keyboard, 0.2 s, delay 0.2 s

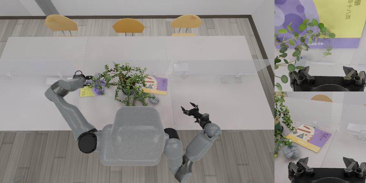R 414 1120 277, -32 60 73, 92 2 39, 89. L -524 1263 610, -5 85 53, -100 0 -10, 89. Camera 1338, 0 94 33, 100 0 0

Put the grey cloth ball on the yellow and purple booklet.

L> r1
